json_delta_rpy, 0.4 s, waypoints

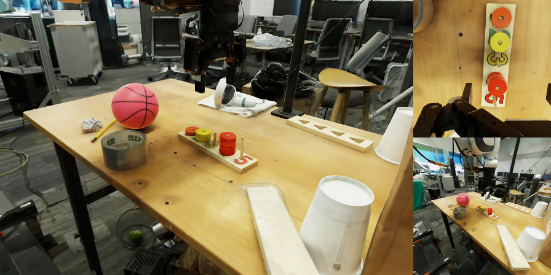R 563 -19 146, 1 2 -100, 100 -4 1, 83. Camera 148 -384 305, 65 61 -44, 69 -72 2

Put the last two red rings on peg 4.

{"arm": {"position": {"x": -2.9, "y": -1.3, "z": 5.3}, "rotation": {"roll": -1.0, "pitch": 1.1, "yaw": -1.0}}}
